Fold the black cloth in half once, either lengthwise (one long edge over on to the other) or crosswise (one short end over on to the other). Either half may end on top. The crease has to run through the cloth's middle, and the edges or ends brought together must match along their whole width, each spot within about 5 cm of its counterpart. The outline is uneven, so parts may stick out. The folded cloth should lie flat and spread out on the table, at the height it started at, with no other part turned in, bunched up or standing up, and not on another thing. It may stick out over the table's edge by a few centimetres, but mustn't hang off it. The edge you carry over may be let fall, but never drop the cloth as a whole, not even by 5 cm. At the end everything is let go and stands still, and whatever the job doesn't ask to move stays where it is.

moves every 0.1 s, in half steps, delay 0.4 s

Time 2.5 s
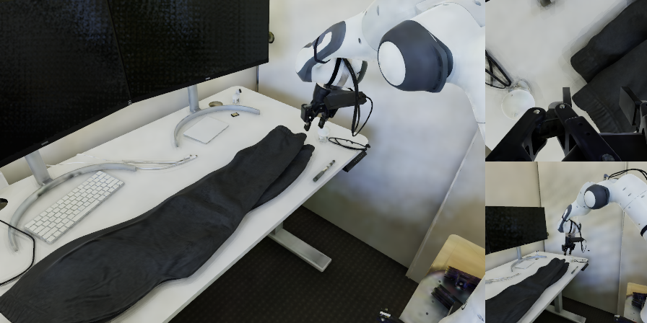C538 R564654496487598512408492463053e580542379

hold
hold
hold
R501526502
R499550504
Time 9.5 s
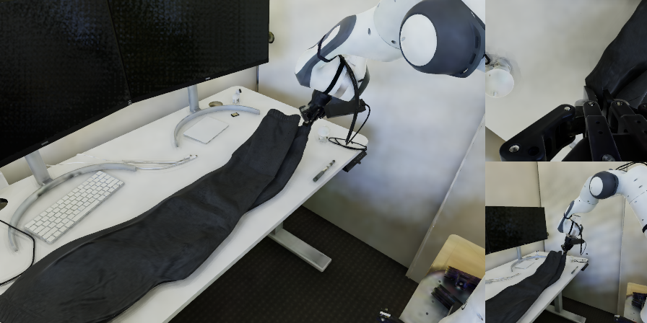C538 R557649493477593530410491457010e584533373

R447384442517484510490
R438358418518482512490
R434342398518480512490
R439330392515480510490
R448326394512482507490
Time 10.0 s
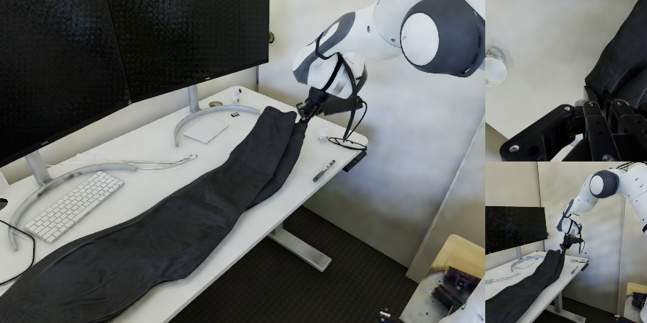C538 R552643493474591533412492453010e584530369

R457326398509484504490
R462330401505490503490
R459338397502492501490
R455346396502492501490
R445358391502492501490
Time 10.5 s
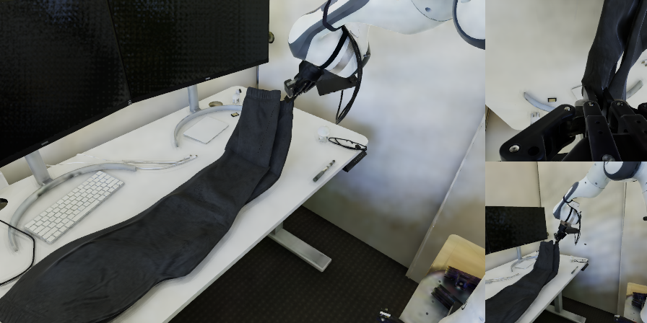C538 R536614481464586537420491441010e591519354

R437368387502492499490
R429378381503494497490
R422384378503494497490
R416392378505496496490
R412400379507496494490
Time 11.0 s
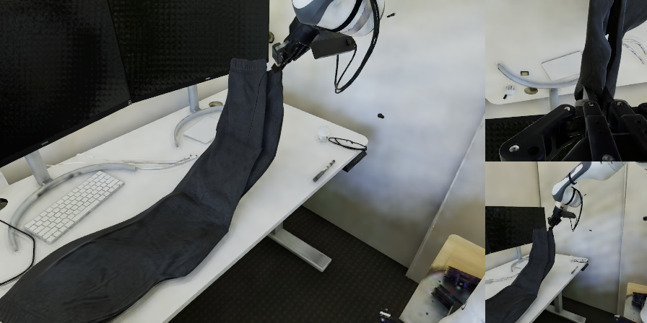C538 R522585466459584536424490436010e601512339

R410412378509496493490
R405422377509498493490
R403438375509498493490
R403448375508498492490
R401462376510498491490
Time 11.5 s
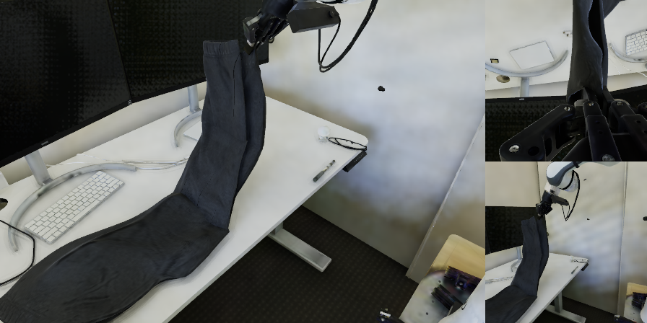C538 R502567444458584534427491432010e605510331

R400472378512500490490
R394486382513502488490
R389500386517502485490
R383516392518502483490
R378526397518504483490
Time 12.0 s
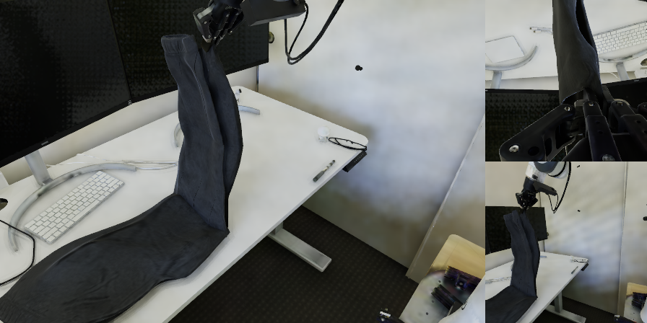C538 R480558419459584535430495429010e603510327

R376540399519504484490
R378548403519504484490
R380562405519504484490
R382574406517504487490
R386592411517504487490
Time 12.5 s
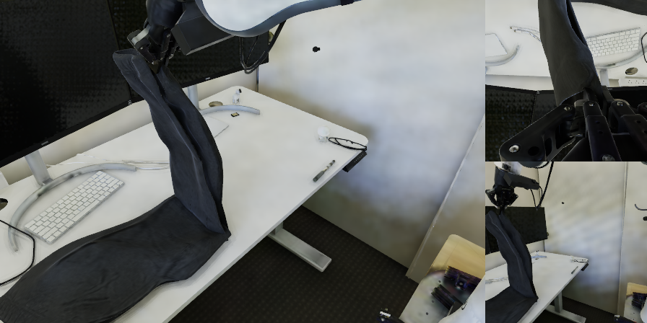C538 R458561394466584542431508428010e593512328

R390604417517506485490
R396620425517506485490
R401630434517506485490
R403634444516502489490
R404624446515500494490
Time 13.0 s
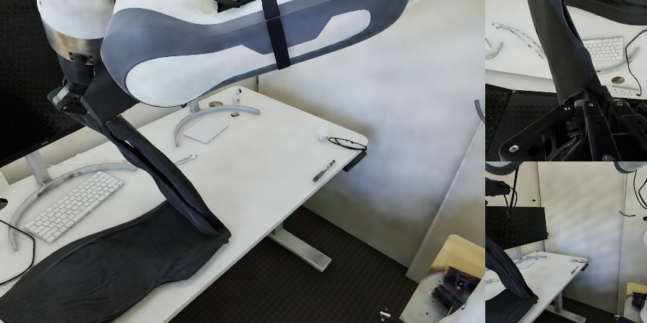C538 R436573372472583548433520428010e574519330

R414620451512496499490
R421618454509494502490
R417614448502486501490
R407610441499480502490
R404594440494478502490
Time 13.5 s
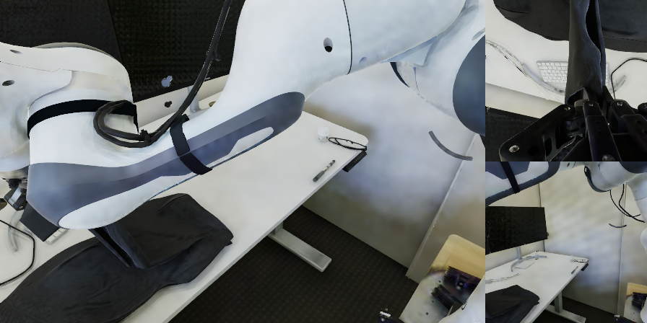C538 R421604357481583552436530429010e553534329

R409588442493476498490
R426582458490480494490
R438572472488484495490
R457546489491490496490
R475526499493496498490
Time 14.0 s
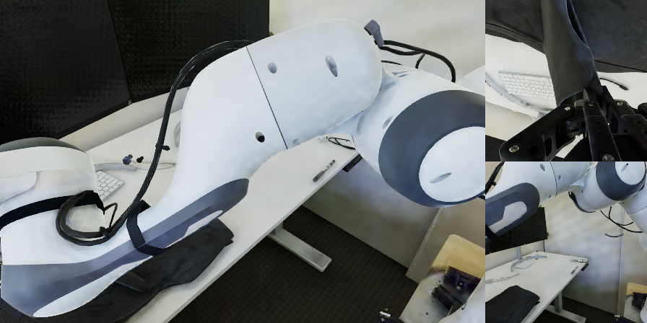C538 R408626343478586547445529422010e541550327

R487512504
R494504502
hold
hold
hold
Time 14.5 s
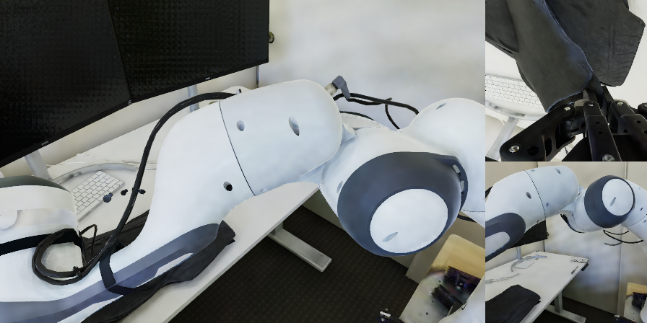C538 R400635340477588542451527417010e535563325

R500498500498500501540
R500496500498500501540
R500490500496502501540
R503484503496504499540
R513466503491508498540
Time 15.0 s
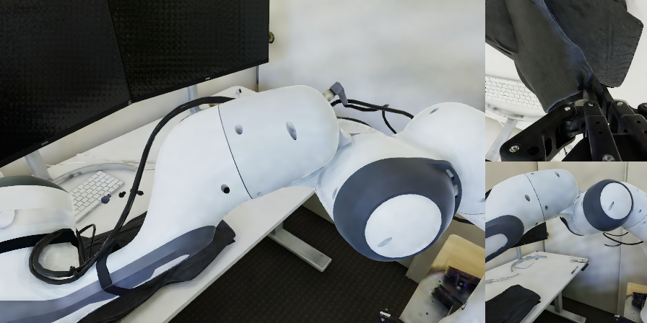C538 R400635340477588541451527417010e534564325

R521452500487512497540
R548434495478518496533
R576416489472524495521
R601406484467528495509
R626406482467532493500
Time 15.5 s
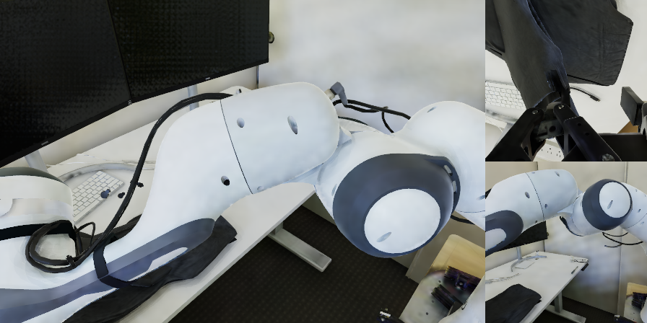C538 R401633339479591537448522417067e535562327

R630424482473530491500
R627442485479528491500
R607464491488522493500
R590480494492518494500
R564492499499512496500
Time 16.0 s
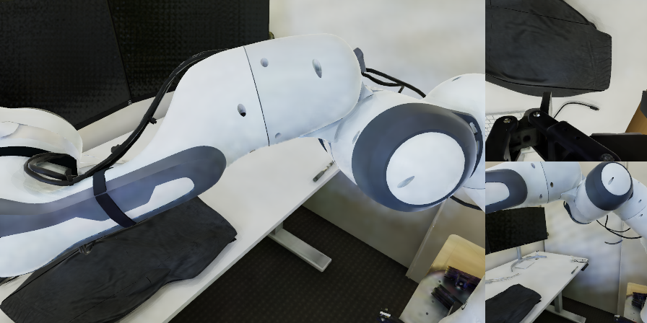C538 R412619336486598515436503423089e540552332

R546498502502510499500
R532498504504508501500
R526498505504506501500
R522494506505506503500
R521492507505506503500
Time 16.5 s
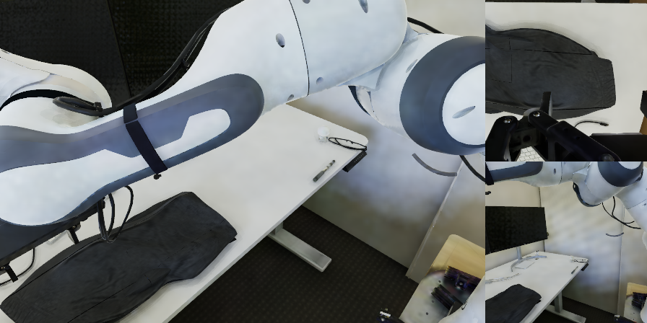C538 R423614334491599508431499428089e549540335

R522496506504504501500
R526502503
R523514500
R518520497
R508520498
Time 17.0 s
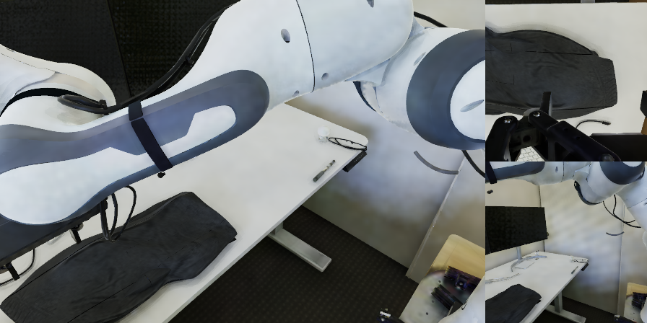C538 R423612334489599508429498430089e550538335

R502514499
R496506501
R494500500
R493498498
R493498496
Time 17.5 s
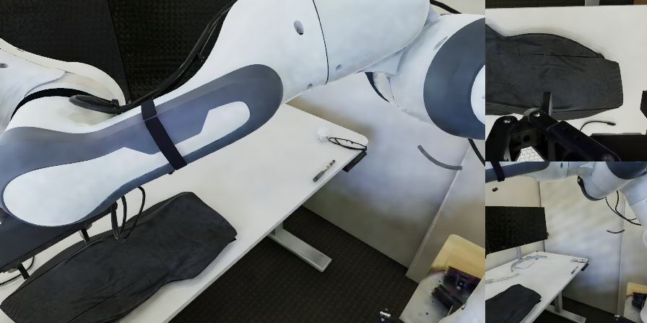C538 R427614334491599510429501430089e552536335

R493498496
R493498498
R493498498
R494498500
R496500501
hold
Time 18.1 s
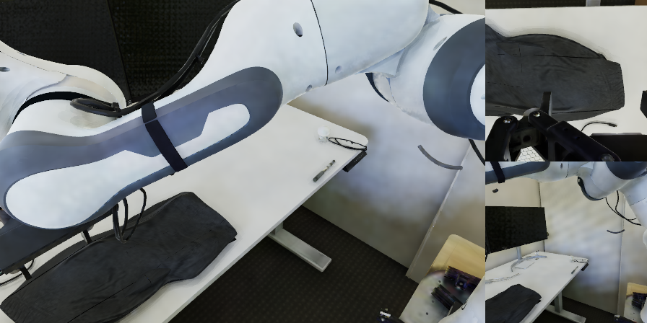C538 R427614334491599510429501430089e552536335

R498504501
R500504500
R499504498
R499504498
hold
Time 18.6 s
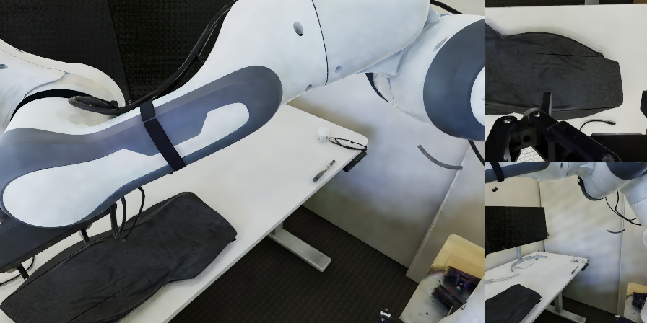C538 R426613334490599510429500430089e552536334

hold
hold
hold
hold
hold
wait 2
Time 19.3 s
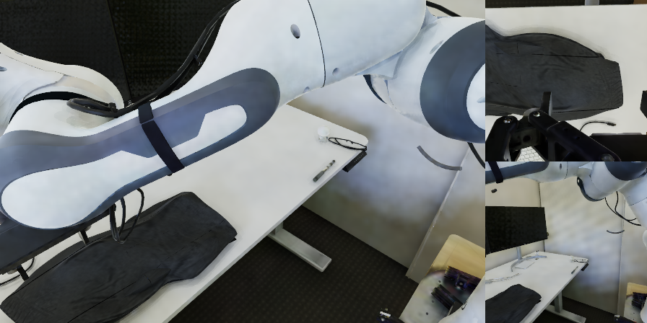C538 R426614334491599510429500430089e552536334

hold
hold
hold
hold
hold
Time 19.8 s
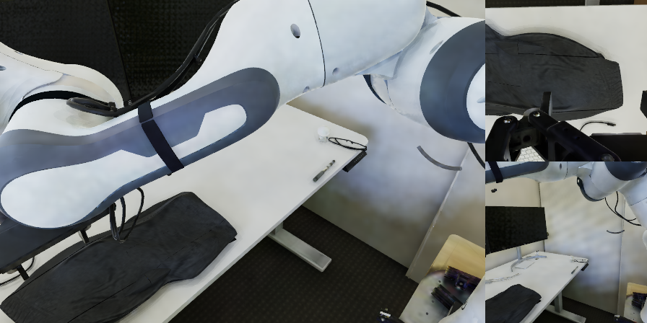C538 R426614334491599510429500430089e552536334

done
